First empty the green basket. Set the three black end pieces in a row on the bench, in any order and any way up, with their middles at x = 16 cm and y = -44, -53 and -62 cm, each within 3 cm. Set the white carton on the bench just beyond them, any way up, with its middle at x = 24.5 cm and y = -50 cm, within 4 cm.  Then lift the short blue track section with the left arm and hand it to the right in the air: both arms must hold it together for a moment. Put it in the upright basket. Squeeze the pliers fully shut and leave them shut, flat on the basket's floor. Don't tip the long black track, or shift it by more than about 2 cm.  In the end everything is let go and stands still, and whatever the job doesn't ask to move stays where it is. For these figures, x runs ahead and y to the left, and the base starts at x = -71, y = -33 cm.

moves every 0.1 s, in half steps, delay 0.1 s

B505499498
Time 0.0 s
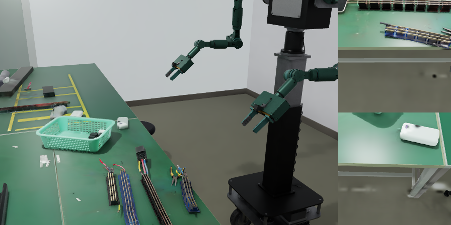C520 R500642811430566475465499594080e618593857 L584641594430567474467502594080e703592636 E500550

R497494497 L498504510 B510498499
R497494497 L498504510 B515497499
R499496497 L498502506 B518497500
R499496497 L498502506 B519496500
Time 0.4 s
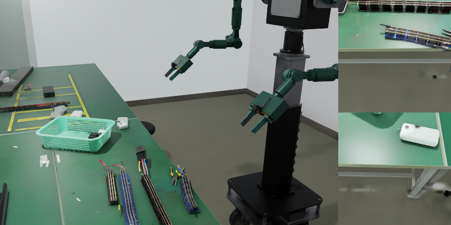C520 R498643811430567475465499594080e616593857 L581641593430567474467502594080e700592635 E500550

L500502506 B519496500
L500502504 B519496500
B519496500
B519496500
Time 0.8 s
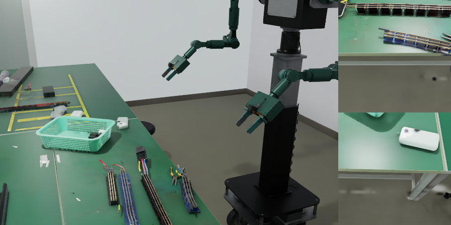C520 R493643810430567475465499594080e611593855 L576641592430567474467502594080e695592634 E500550

B519496500
B519496500
B519496500
B519496500
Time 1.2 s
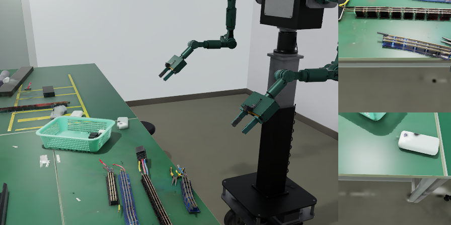C520 R488643809430567475465499594080e606593854 L571641591430567474467502594080e691592633 E500550

B519496500
B519496500
B519496500
B519495500
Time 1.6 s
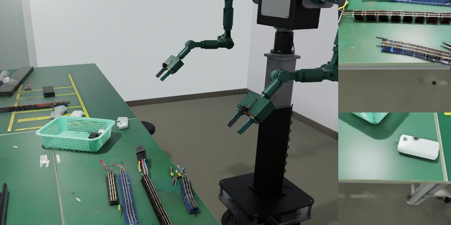C520 R483643808430567475465499594080e601593854 L566641590430567474467502594080e686592632 E500550

B518495500
B518495500
B519496500
B519496500
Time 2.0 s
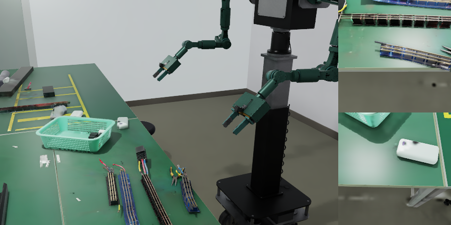C520 R478643807430567475465499594080e596593853 L561641589430567474467502594080e681592631 E500550

B519496500
B519496500
B519496500
B519496500
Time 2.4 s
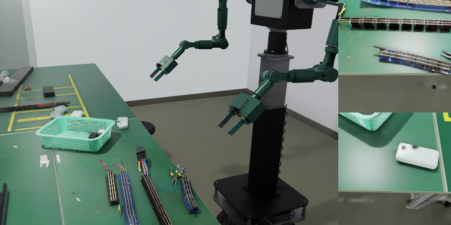C520 R473643806430567475465499594080e591593852 L556641588430567474467502594080e676592630 E500550

B519496500
B519496499
B519496500
B519496500
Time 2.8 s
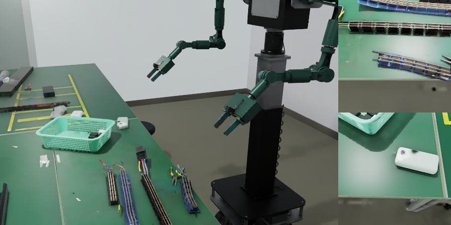C520 R468643805430567475465499594080e586593851 L551641587430567474467502594080e671592629 E500550

B519496500
B519496500
B519496500
B519496500
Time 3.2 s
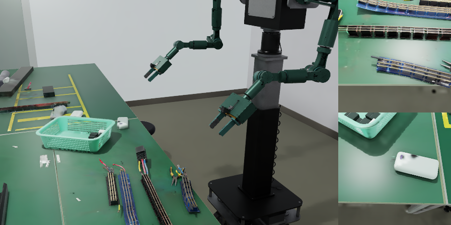C520 R464643804430567475465499594080e581593850 L547641586430567474467502594080e666592628 E500550

B519495500
B519495500
B519495500
B519496500
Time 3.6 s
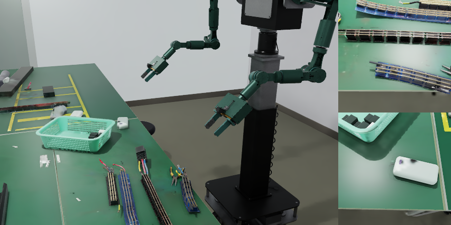C520 R459643803430567475465499594080e577593849 L542641586430567474467502594080e662592628 E500550

B518496500
B518496500
B518496500
B519496500
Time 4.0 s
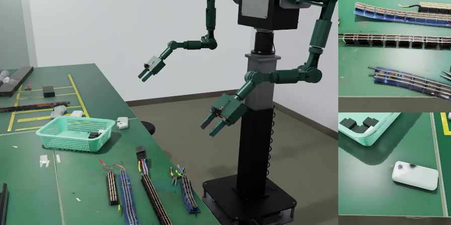C520 R454643802430567475465499594080e572593848 L537641585430567474467502594080e657592627 E500550

B519496500
B519496500
B519496500
B519496500
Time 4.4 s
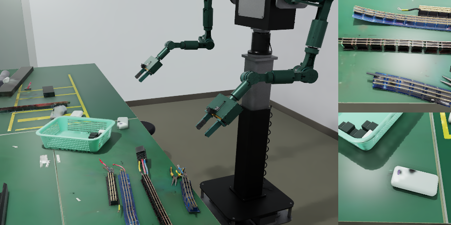C520 R450643801430567475465499594080e568593847 L533641584430567474467502594080e652592626 E500550

B519496500
B519496500
B519496500
B519496500
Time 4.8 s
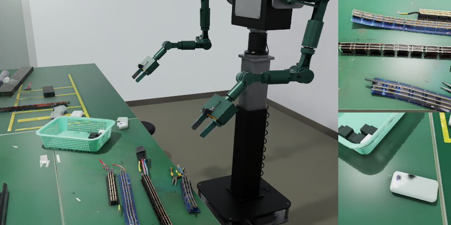C520 R445643800430567475465499594080e563593846 L528641583430567474467502594080e647592625 E500550

B519496500
B519496500
B519496500
B519495500
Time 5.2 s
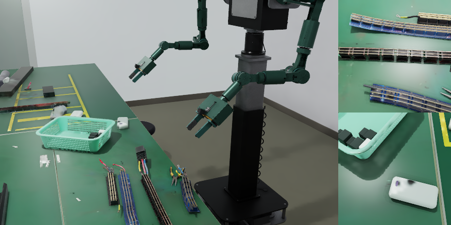C520 R439643799430567475465499594080e557593845 L522641582430567474467502594080e642592624 E500550

B519495500
B519495500
B519496500
B519496500
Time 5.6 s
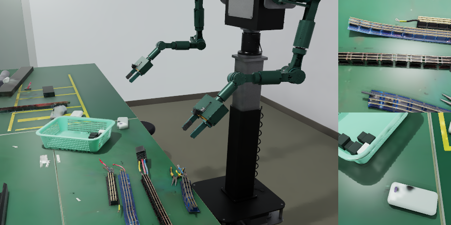C520 R434643798430567475465499594080e552593844 L517641581430567474467502594080e637592623 E500550

B519496500
B519496500
B519496500
B519496500
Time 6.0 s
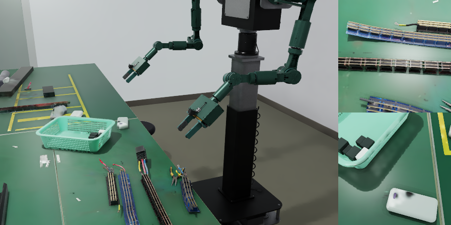C520 R429643797430567475465499594080e547593843 L512641580430567474467502594080e632592622 E500550

B518496500
B518496500
B518496500
B519496500
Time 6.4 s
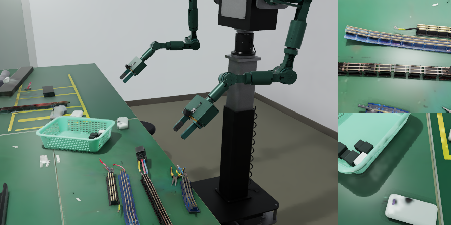C520 R425643796430567475465499594080e543593842 L508641579430567474467502594080e628592621 E500550

B519496500
B519496500
B519496500
B519496500
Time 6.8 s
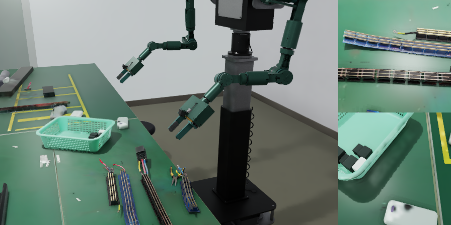C520 R420643795430567475465499594080e538593841 L503641578430567474467502594080e623592620 E500550

B519496500
B519495500
B519495500
B519495500
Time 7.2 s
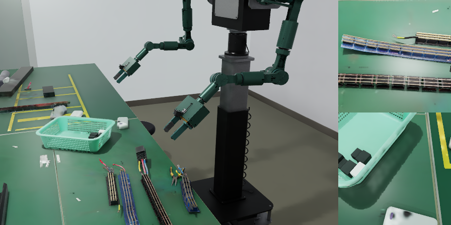C520 R415643794430567475465499594080e533593840 L498641577430567474467502594080e618592619 E500550

B519496500
B519496500
B519496500
B519496500
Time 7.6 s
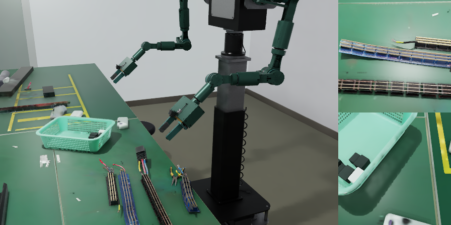C520 R411643794430567475465499594080e529593839 L494641576430567474467502594080e613592618 E500550

B519496500
B519496500
B519496500
B519496500
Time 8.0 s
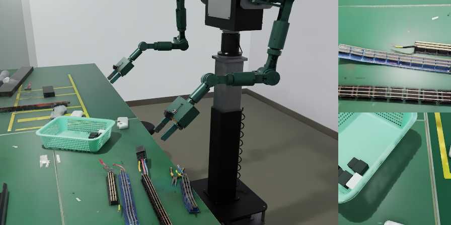C520 R405643792430567475465499594080e523593838 L488641575430567474467502594080e608592617 E500550

B519496500
B519496500
B519496500
B519496500
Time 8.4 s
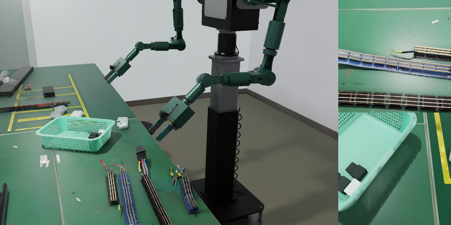C520 R401643791430567475465499594080e519593837 L484641574430567474467502594080e604592616 E500550

B519496500
B518496500
B518495500
B518495500
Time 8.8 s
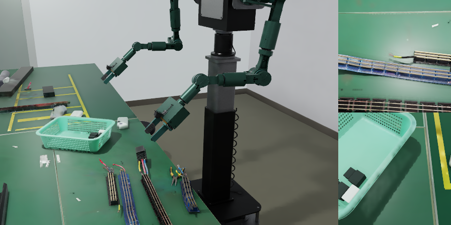C520 R395643790430567475465499594080e513593836 L478641573430567474467502594080e598592615 E500550

B519495500
B519496500
B519496500
B519496500
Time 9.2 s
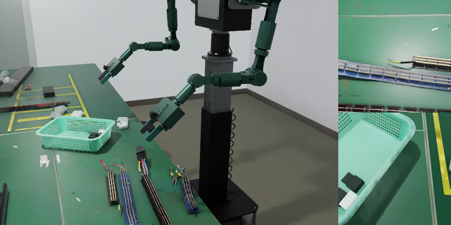C520 R391643790430567475465499594080e509593835 L474641572430567474467502594080e593592614 E500550

B519496500
B519496500
B519496500
B519496500
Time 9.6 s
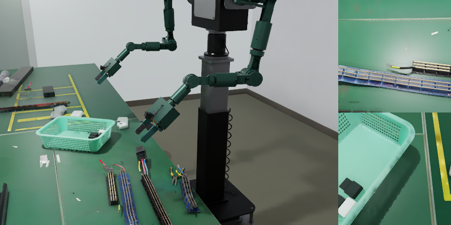C520 R386643789430567475465499594080e504593835 L469641571430567474467502594080e589592613 E500550

B519496500
B519496500
B519496500
B519496500
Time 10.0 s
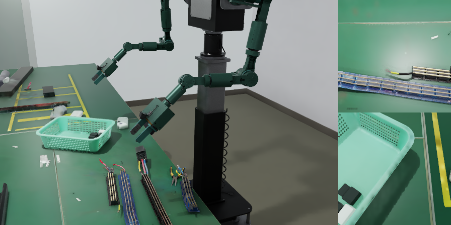C520 R381643788430567475465499594080e499593833 L464641570430567474467502594080e584592612 E500550

B519496500
B519496500
B519496500
B519495500
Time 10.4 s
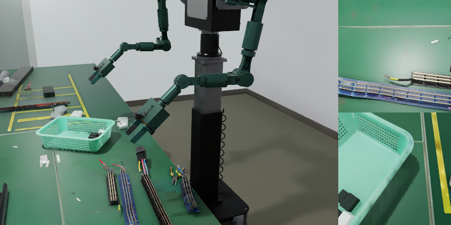C520 R376643787430567475465499594080e494593832 L459641569430567474467502594080e579592611 E500550

B519495500
B519495500
B519496500
B519496500
